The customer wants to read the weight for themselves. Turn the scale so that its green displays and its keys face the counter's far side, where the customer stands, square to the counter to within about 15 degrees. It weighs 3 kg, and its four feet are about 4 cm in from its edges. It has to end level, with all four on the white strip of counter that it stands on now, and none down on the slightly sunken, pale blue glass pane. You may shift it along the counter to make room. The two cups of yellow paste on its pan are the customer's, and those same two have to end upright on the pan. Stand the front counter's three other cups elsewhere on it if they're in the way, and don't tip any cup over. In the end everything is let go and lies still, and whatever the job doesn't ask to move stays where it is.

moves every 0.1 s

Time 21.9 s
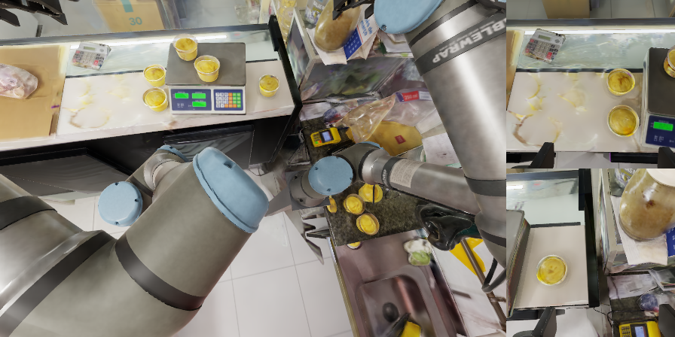C572 R569583386493588547599499516087 L391581358492586550599500516087

L497504504
L491517517498500498500
L484537535496500496500
L482561553493500494500
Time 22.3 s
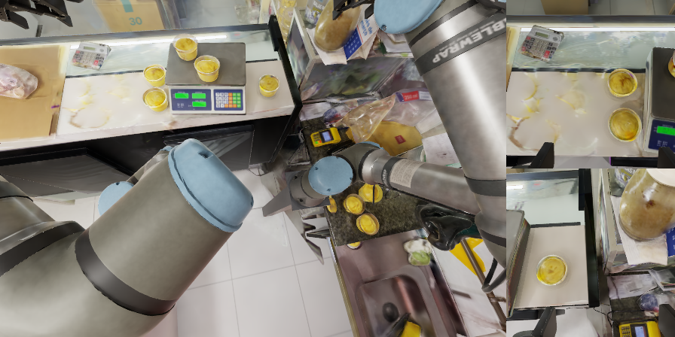C572 R569583386493588547599499516087 L387589366494588548599498516087

L486581565492500493500
L498600570491500493500
L512612568490500494500
L526618560490499496500
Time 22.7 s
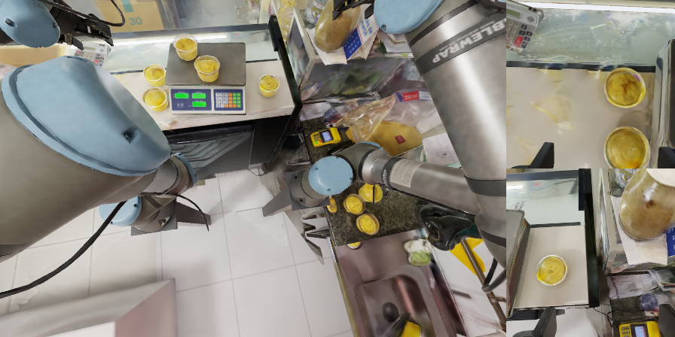C572 R569583386493588547599499516087 L387625390501593537598492517087

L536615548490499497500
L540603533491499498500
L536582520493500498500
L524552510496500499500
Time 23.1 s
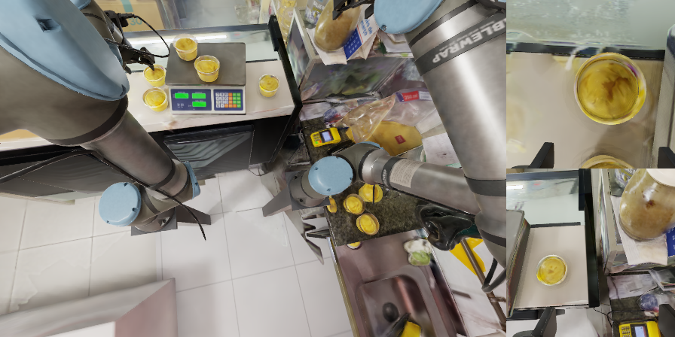C572 R569583386493588547599499516087 L400659402504596528598491519087

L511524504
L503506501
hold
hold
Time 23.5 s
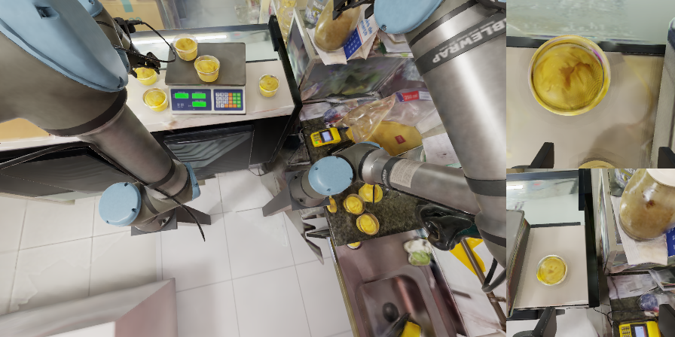C572 R569583386493588547599499516087 L402663403504596527598491519087

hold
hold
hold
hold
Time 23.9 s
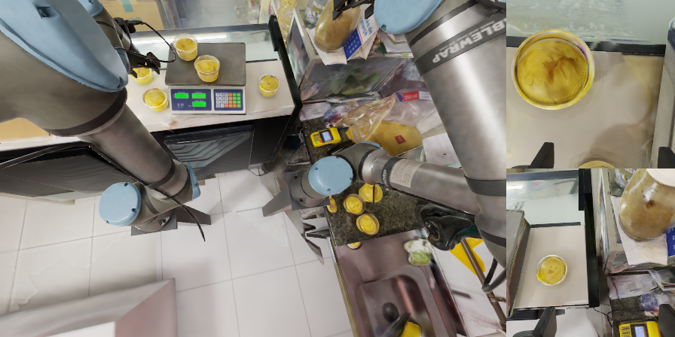C572 R569583386493588547599499516087 L402663403504596527598491519087

L496505501500497501460
L493510502500495502460
L492513503500493502460
L492512503500493502474
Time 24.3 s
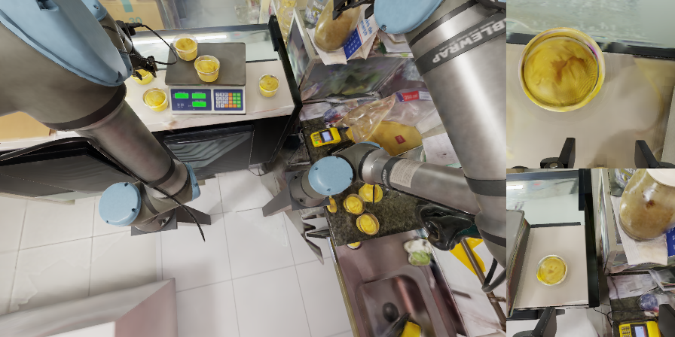C572 R569583386493588547599499516087 L400666403500596527597493525050

L492512504500493502489
L491513504500493503500
L491514504500492503500
L491513503500492502500
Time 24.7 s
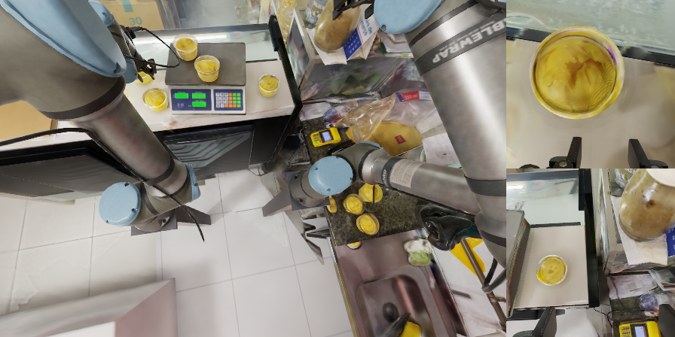C572 R569583386493588547599499516087 L396671405494596527594496534043

L492513503500492502500
L492513503500493502500
L491514504500492503500
L491514504500492502500
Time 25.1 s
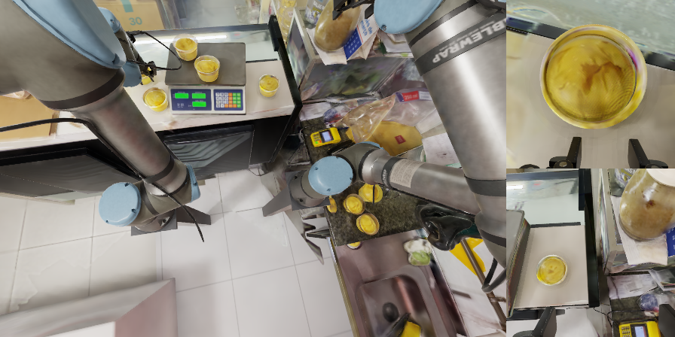C572 R569583386493588547599499516087 L394675406490596526591498542043

L491513504500493502500
L493513505503495503500
L494513505505497504500
L496512504505498503500
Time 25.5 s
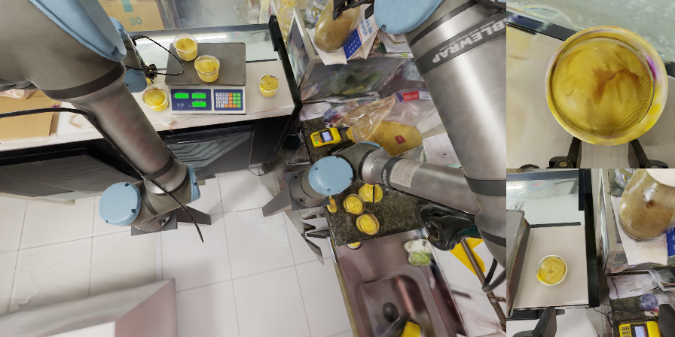C572 R569583386493588547599499516087 L391681408484594529588500548043

L494508508507499504500
L493504512509500505500
L494502510507500504500
L495500510505500503500
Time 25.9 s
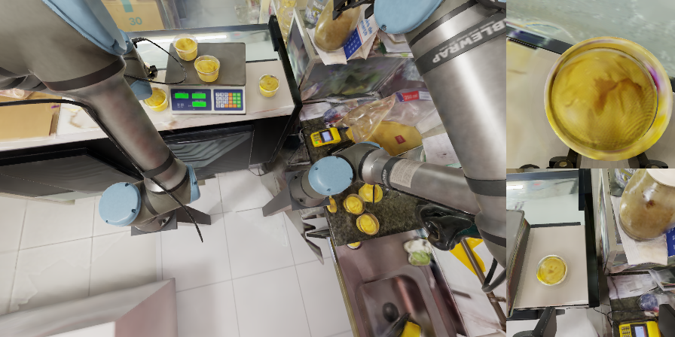C572 R569583386493588547599499516087 L389682411479591537587500549043

L494500511504500502500
L492499515506500503500
L494499510504500502500
L494499511
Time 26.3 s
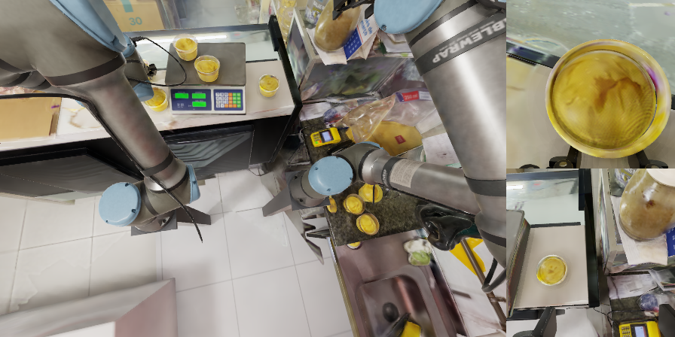C572 R569583386493588547599499516087 L387682415476588542587500549043

L493500512501500501500
L491500515502500501500
L494500510
L493499510
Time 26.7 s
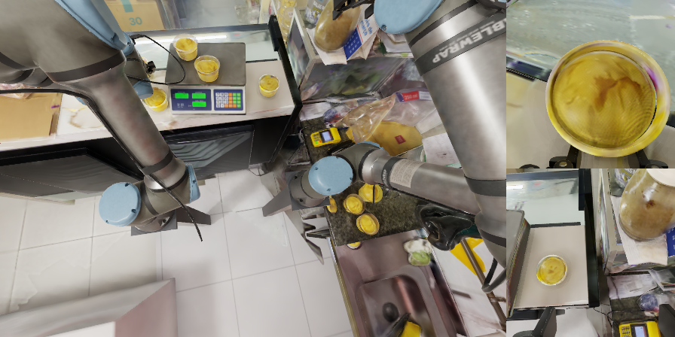C572 R569583386493588547599499516087 L384682419475587543587500549043

L493499512
L493500513
L493500513
L493500513
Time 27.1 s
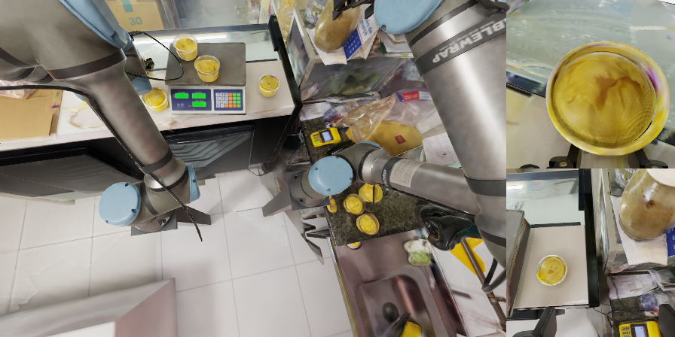C572 R569583386493588547599499516087 L382682423475587543587500549043

L492500513
L492500513
L492500513
L493500513
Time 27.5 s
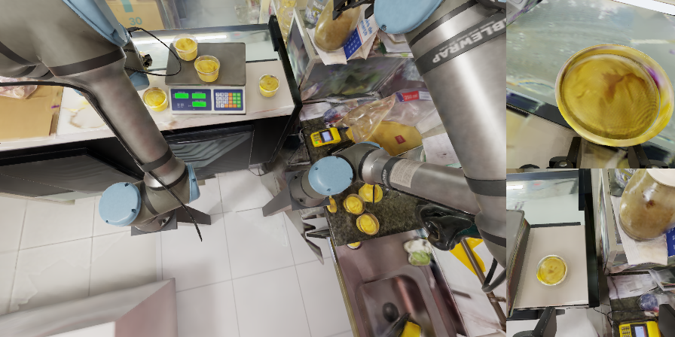C572 R569583386493588547599499516087 L379682428475587543587500549043

L493501513
L492501513
L492501514
L492502514
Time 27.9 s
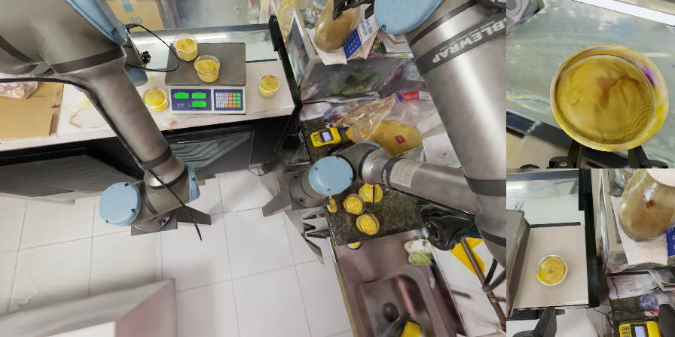C572 R569583386493588547599499516087 L377683433475587543587500549043

L492503514
L491504514
L493503512
L493502512
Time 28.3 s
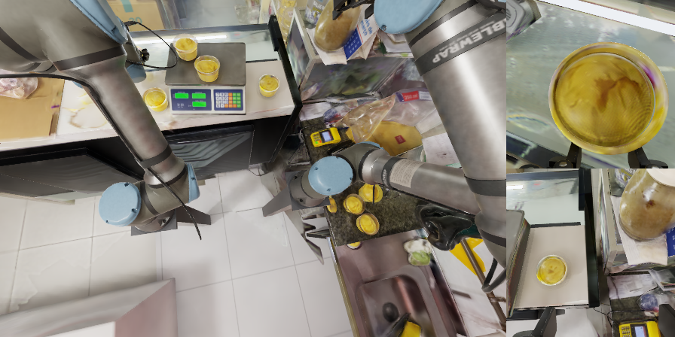C572 R569583386493588547599499516087 L374684438475587543587500549043

L493501513
L492502514
L493502512
L493501512
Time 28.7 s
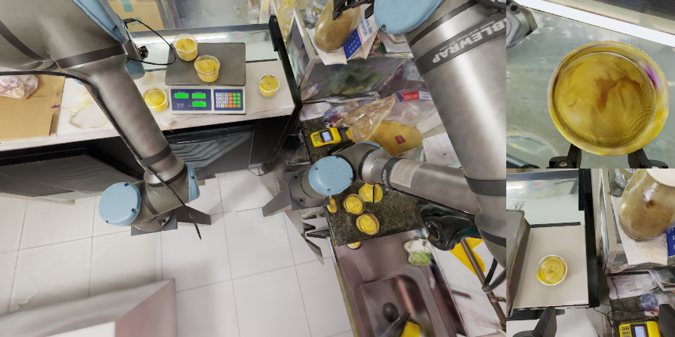C572 R569583386493588547599499516087 L372684442475587543587500549043

L492500514
L491500515
L492500513
L493497512
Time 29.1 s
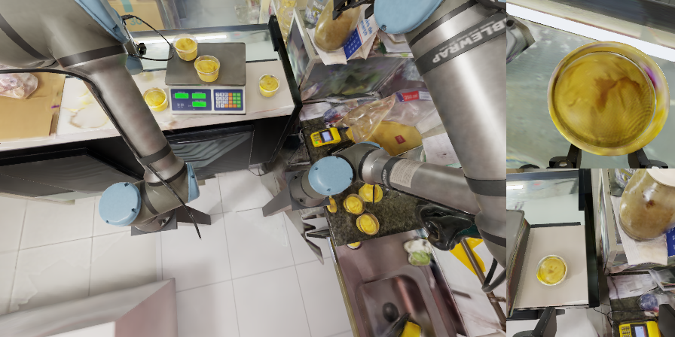C572 R569583386493588547599499516087 L369684447475587543587500549043

L493495512
L493494511
L499476501499500500500
L504457492498500499500
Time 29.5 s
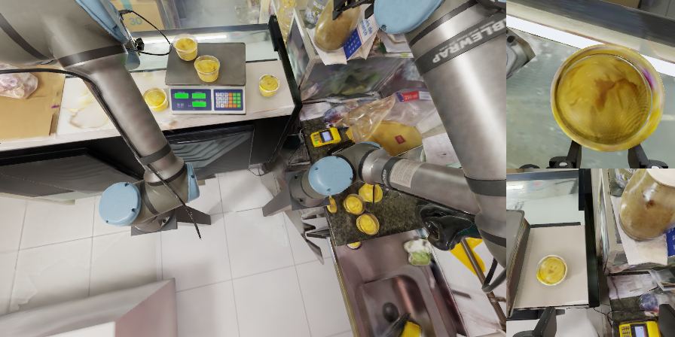C572 R569583386493588547599499516087 L368679449476587543587500549043

L506449489
L505456492498500499500
L502476496
L501487499
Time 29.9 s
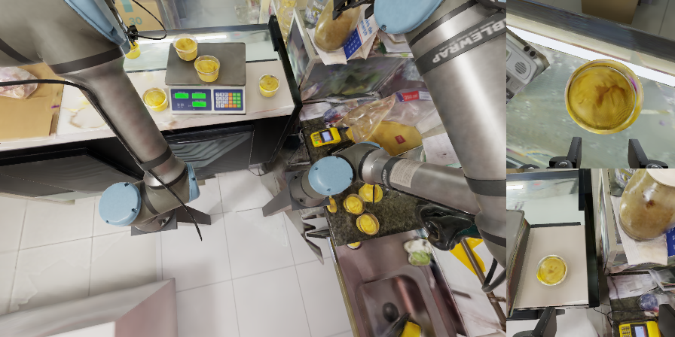C572 R569583386493588547599499516087 L369666446477588540587501549043

L499498500
L499498500
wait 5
L502498497500501500500
L505494486500502499500
L511489469499504499500
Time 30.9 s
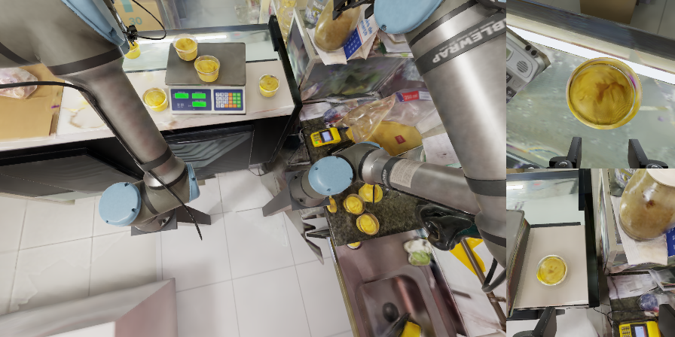C572 R569583386493588547599499516087 L370665445477588541588501548043

L517485451499506499500
L524483437499509500500
L529485426499510500500
L535488419499510500500
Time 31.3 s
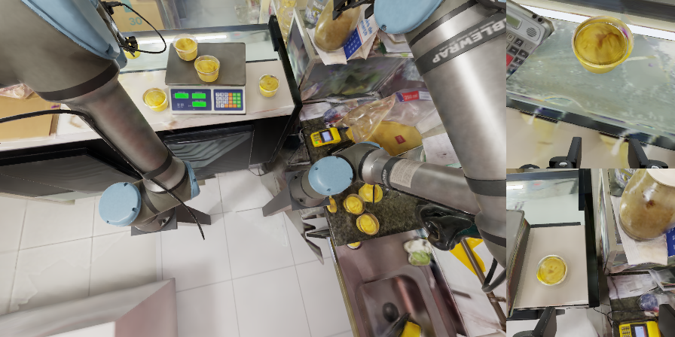C572 R569583386493588547599499516087 L378660424482589542592501539043

L540494414499510500500
L544500412500511499500
L545506414500511499500
L544511421500510500500
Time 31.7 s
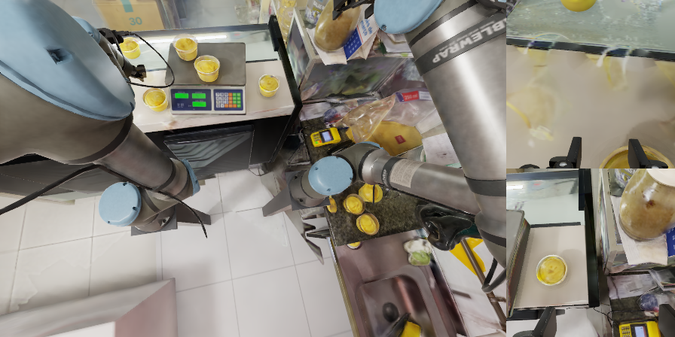C572 R569583386493588547599499516087 L395659389489590543597500525043

L541515430500509500500
L536517442501508500500
L528515456501506500500
L518510474501504500500
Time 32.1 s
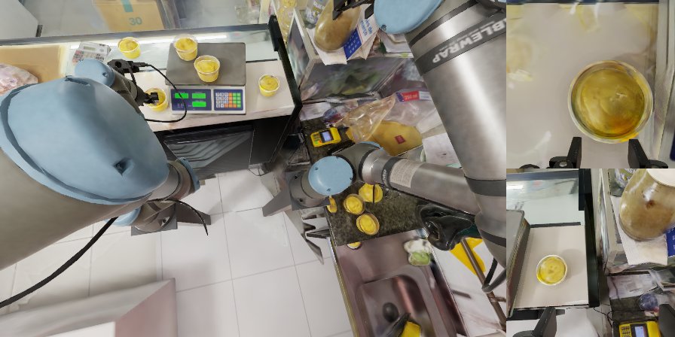C572 R569583386493588547599499516087 L407665369493589545599500516043

L508505489
L502502497
hold
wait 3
L501506501500499498500
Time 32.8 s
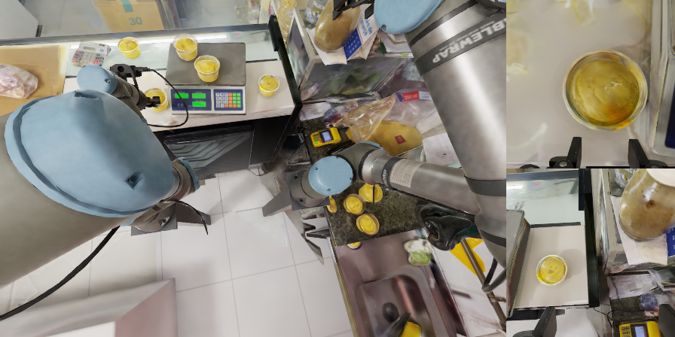C572 R569583386493588547599499516087 L408665367493589545599500515043

L501512502500498496500
L501517503500497494500
L500512502500498496500
L501512503501498496500
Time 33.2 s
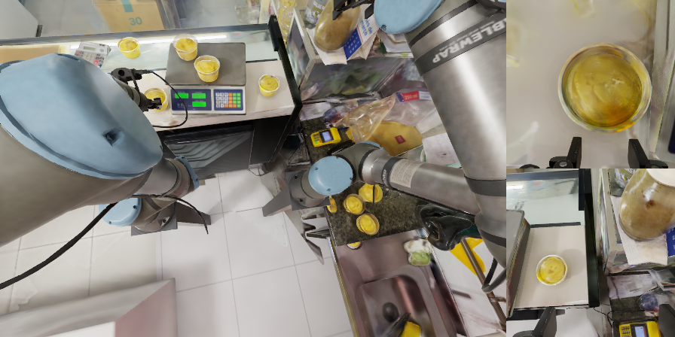C572 R569583386493588547599499516087 L409670368497589545598494518043

L501512503501498496500
L501517503501497494500
L501516503501497495500
L501517503501497495500
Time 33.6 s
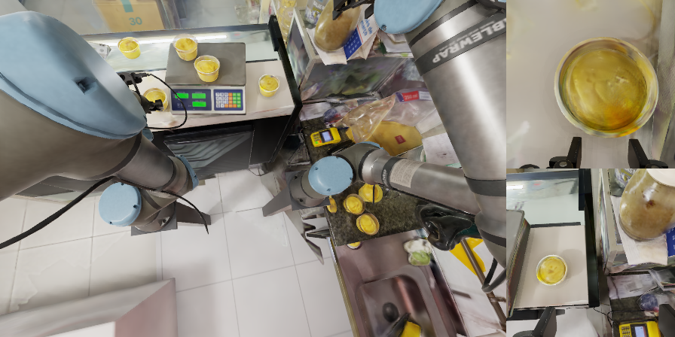C572 R569583386493588547599499516087 L409675369501588547597488521043

L501513503500498496500
L500513504501499497500
L499513505
L499513505502499500500
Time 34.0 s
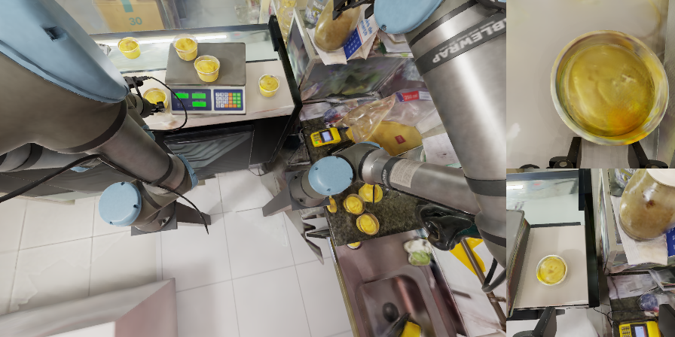C572 R569583386493588547599499516087 L409680371503588548596485522043

L498507509
L498503513501498500500
L497501514
L497501514501499500500
